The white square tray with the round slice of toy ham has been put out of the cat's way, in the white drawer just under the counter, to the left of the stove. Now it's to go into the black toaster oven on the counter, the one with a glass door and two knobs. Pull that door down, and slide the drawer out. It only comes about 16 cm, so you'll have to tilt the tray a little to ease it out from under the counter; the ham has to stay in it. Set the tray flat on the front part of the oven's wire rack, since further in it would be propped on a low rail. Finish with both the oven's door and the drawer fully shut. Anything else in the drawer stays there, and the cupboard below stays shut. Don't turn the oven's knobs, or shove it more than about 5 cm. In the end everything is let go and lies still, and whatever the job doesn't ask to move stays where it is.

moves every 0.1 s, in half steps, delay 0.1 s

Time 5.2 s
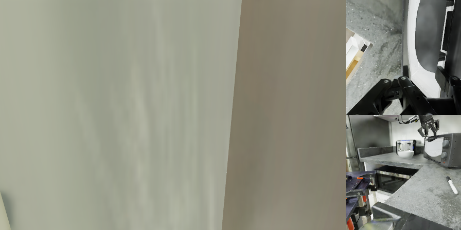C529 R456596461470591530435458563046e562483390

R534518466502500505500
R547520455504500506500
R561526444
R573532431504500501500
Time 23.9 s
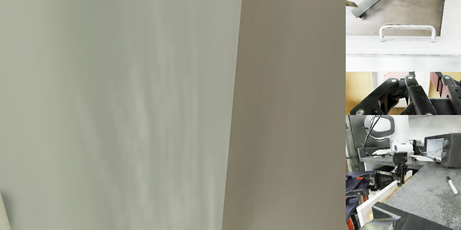C529 R523652440501600500401500485030e558489403

R513504426
R511502436
R509502454
R506502468
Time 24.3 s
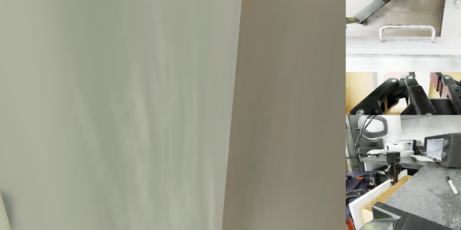C529 R524652434500600500401500485030e558488400

R491500490500500494500
R475496510500500489500
R462494528502500484500
R448490547503500480500
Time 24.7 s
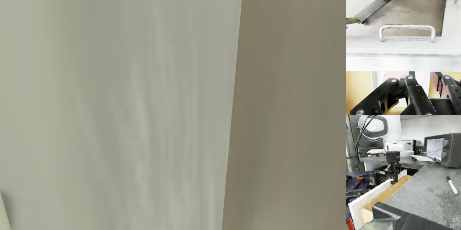C529 R521651435505600500401505485030e556488398

R444490564504500478500
R443492573504500478500
R461500558504500482500
R478512541502502488500
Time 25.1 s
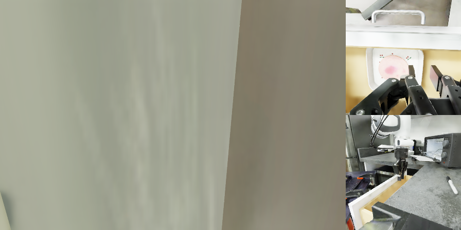C529 R514647443512599502402512484030e554488397

R493522523501502492500
R501526515501502492500
R502524511500500494500
R500520513
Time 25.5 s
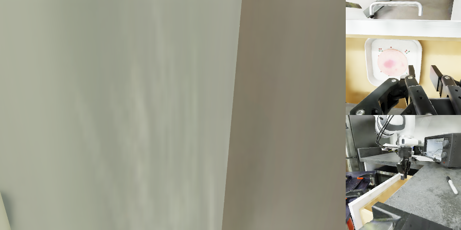C529 R514648444514599502402514485030e553489397

R498516510
R497512507
R498506506
hold
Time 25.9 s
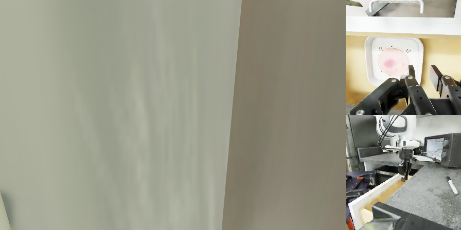C529 R513650445516599502402516485030e551490399

hold
R501496498
R503496499
R503496497
R503496497
R503496497
R503496497
R503496497
R503496497
R501496496
R501496496
R501496496
R501496496
hold
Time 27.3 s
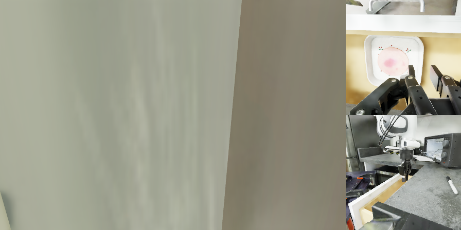C529 R513650445516599502402516485030e551490399

hold
hold
hold
hold
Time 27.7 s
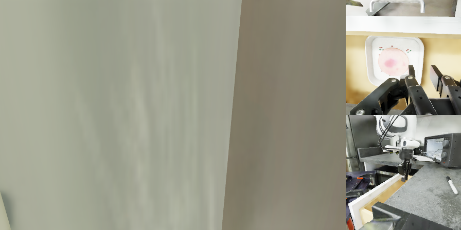C529 R513650445516599502402516485030e550491400

hold
R499532504497500501500
R497562507497502503500
R495592509495502502500
R491616514492502504500
R485626518492500504500
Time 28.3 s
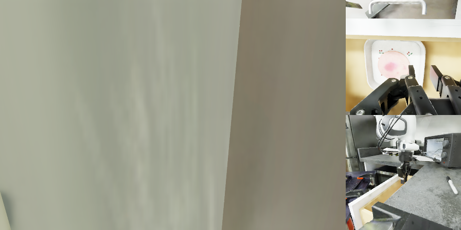C529 R515658444515599499402515486030e547495404

R481628523492500505500
R479614522494500504500
R482598521497500501500
R483584517
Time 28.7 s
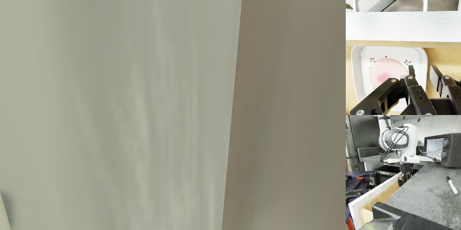C529 R515670445515599496402515486030e542503411

R482574515501498498500
R484556513
R484542513
R486530514504500500470
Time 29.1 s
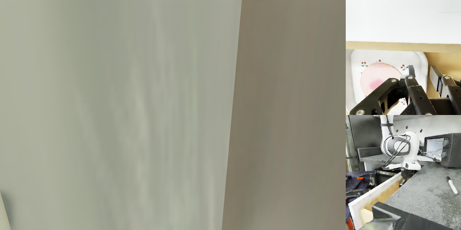C529 R514676445517599495402516485028e538509415

R488524515504500501470
R491522514504500501473
R493522512504502501482
R494520511503500499492
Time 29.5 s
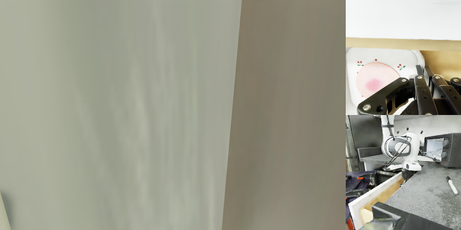C529 R513676446516599496402516485006e537510414

R497520509502500501495
R497520507500498500495
R497520507500498500495
R497520507
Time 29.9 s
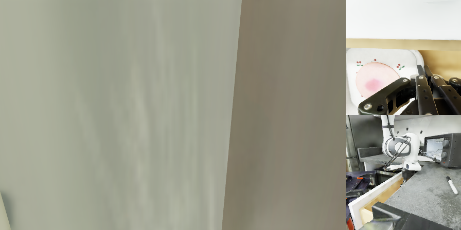C529 R513676446517599497402516486006e535510413

R497520507
R497520507
R497520507
R509510510502498494495
R522500510504498489495
R536490513504496482495
R543480510507498477495
R548470507505498474495
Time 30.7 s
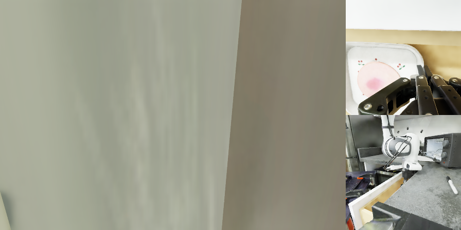C529 R516676448522598500404522485005e533510411

R547462507505500474495
R547454505507500475495
R549448506507500475495
R537454503505500481496
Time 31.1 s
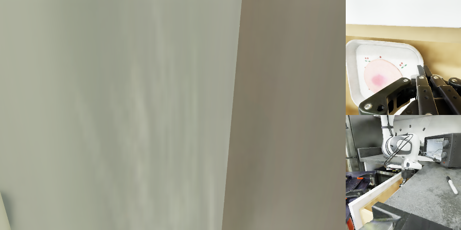C529 R522674450532595503407533485004e531509407

R527460497503500486496
R519468494501502492496
R515472493500502494496
R515474493500502494496
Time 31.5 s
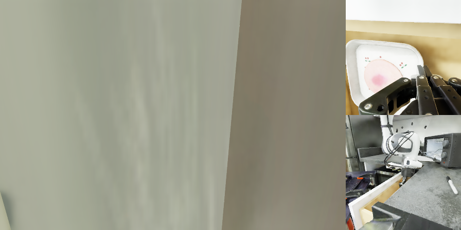C529 R523672450536593504408536485004e530508404

R515474493
R511476493
R508482495
R507490494
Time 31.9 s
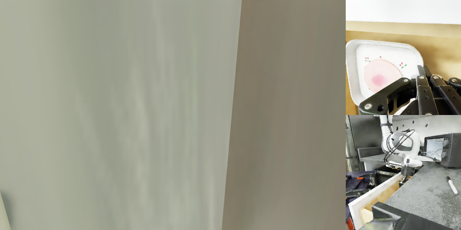C529 R525669450538592504409539485004e532506404

R504496495
R503502497
R500504500
R499504502
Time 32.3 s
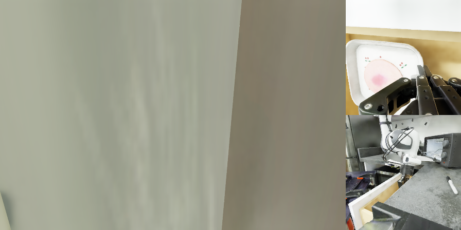C529 R525668449538592504409539485004e532505403

R497504501
R497504503
R497504503
R497504503
R497504503
R497504503
R497504503
R497504503
R497504503
R497504503
R497504501
R499504502
R500506500
R500504500
R498504499
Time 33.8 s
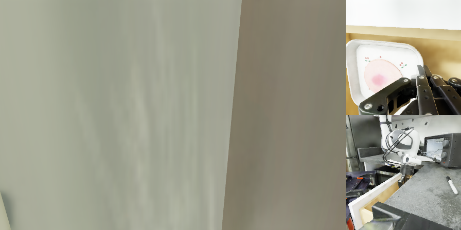C529 R525668449538592504409539486004e532505403

hold
hold
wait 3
R500480496494500500496
R499458491490502498496
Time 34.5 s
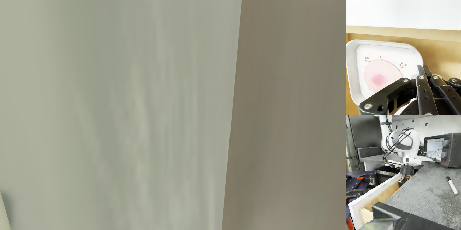C529 R525669449538592504409538485004e533505404

R503438486478502496496
R504418482468500494496
R504410478462500494496
R505412476457500495496
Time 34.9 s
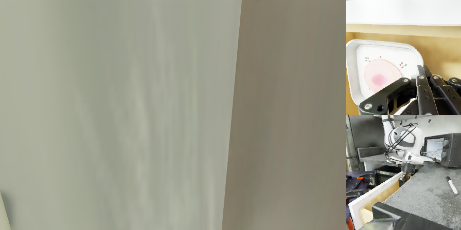C529 R525661448541591492410539482004e538502406

R504420472455498496496
R504428467453498495496
R501432462453498495496
R500430460453498495496
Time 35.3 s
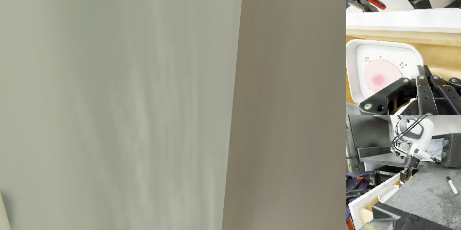C529 R526653446544586475411538475004e543499407

R499434451462498499496
R500436442470500500496
R502436430480500501496
R505434423489500502496
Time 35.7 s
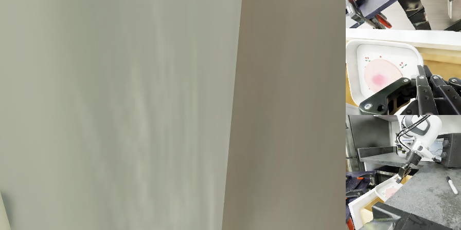C529 R527646441546581464412536470004e546498407

R509422418497498503496
R514410416503500503496
R515388431518502504496
R513370447528502506496
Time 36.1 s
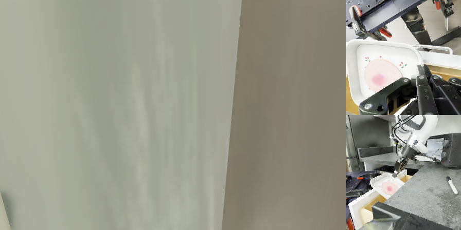C529 R526636434545583466411535470004e553490399

R512364473540500506496
R512368490546498509496
R500388494543484510496
R489410494536470511496
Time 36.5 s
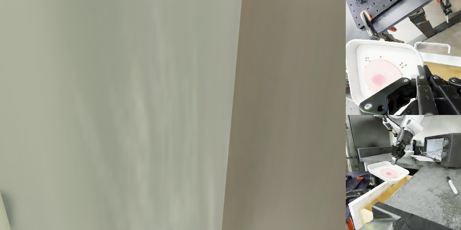C529 R525621435543589483411538475004e563482388

R468438488526450512496
R455456483517434513496
R447468482511424511496
R444472485507416509496
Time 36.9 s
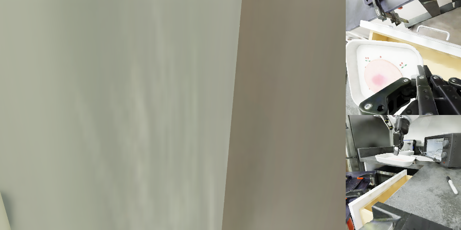C529 R518612436540592506419538456004e571479378

R443470487505414508496
R443470487505412508496
R444470485505412508496
R442472483504412506496
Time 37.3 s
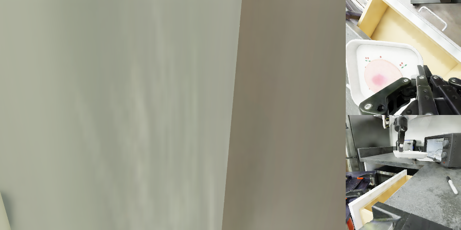C529 R506609437528592526446538425004e574478374

R444478477504410506496
R443482475502410505496
R444488468500410504496
R445492465501410503496
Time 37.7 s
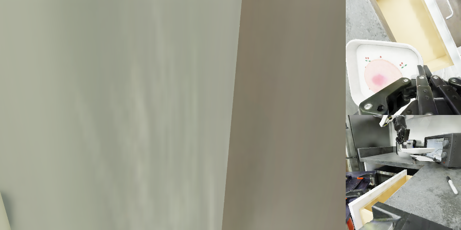C529 R496607435511592536481538409004e576477372

R442496461501410503496
R441500457500410500496
R441504457500410500496
R440508456500410500496
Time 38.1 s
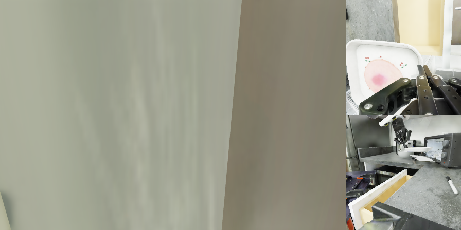C529 R487608431496592538516539409004e576477372

R441514476500414500496
R441518493498418499496
R444524530498424499496
R442526557498430499496
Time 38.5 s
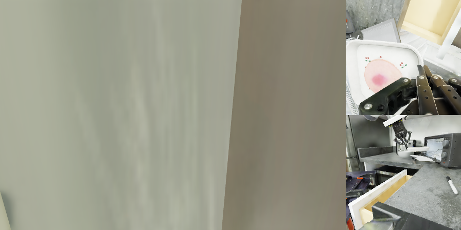C529 R479609429481592534551539423004e573478375

R455520552500452500496
R464514534500472500496
R475506510500484500496
R479500499499490502496
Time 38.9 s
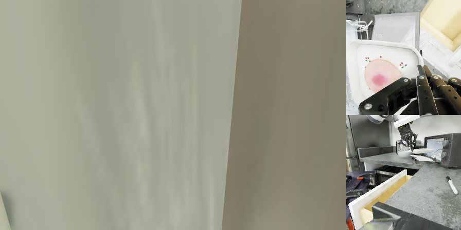C529 R475612436477593530565538434004e568479380

R482494496499494502496
R485494494
R489496496
R494498498
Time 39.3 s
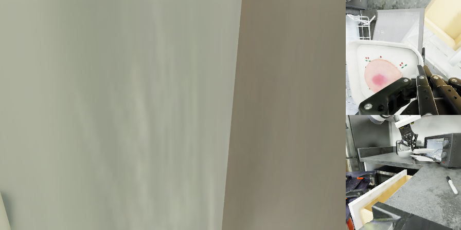C529 R473612436476592529566538435004e567479380

hold
hold
hold
hold
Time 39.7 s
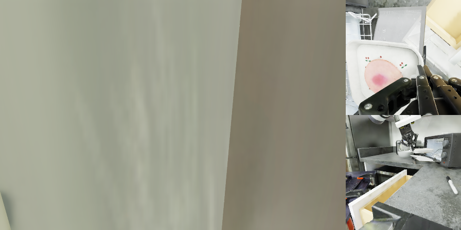C529 R473612436475592529566538435004e567480380

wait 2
R480500520
R459500540
R440502557501500503496
R432506568
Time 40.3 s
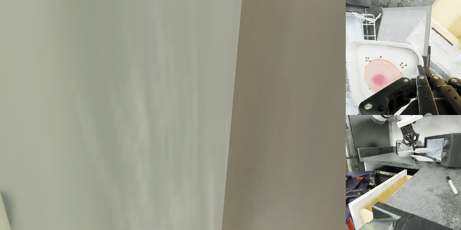C529 R469611439474592529566539435004e564481382

R428510573
R427512575
R436512570
R443514560
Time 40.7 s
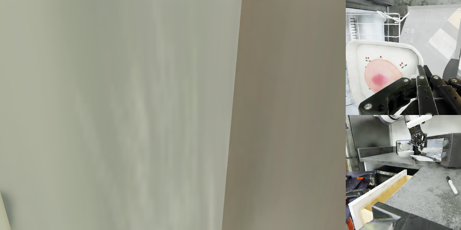C529 R458611450472591530565541436004e556484387

R455516547
R462518539
R476522525
R488528515
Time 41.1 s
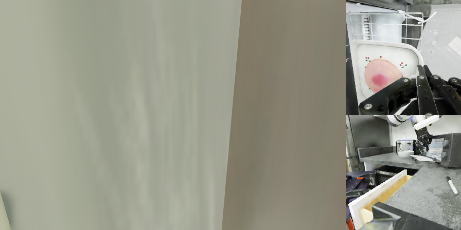C529 R453614455472591530565541436004e550487391

R497522507
R500500500500500500496
R500500500
hold
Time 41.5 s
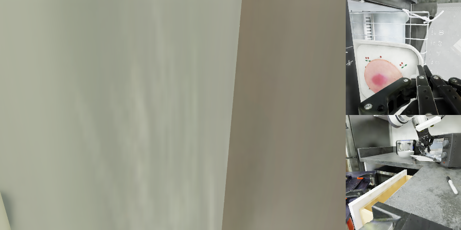C529 R452614456472591530565541436004e549488392

hold
R501504498
R503508497
R503512497
R506516496
R506516496
R507516494
R508512495499500497514
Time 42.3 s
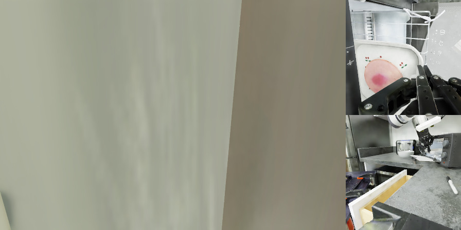C529 R452614456471591530565541436004e549488392

R509510493499500497507
R509506493499500497517
R509502493499500497509
R517480483501500498509
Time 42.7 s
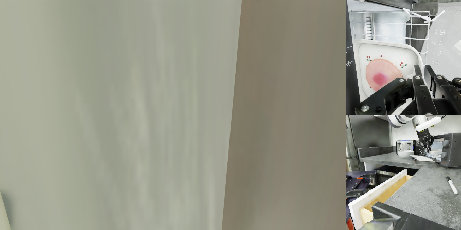C529 R452614456472591530565541436022e549488392

R526460476
R542450469495512502500
R561448463488524504500
R582464458478546507500
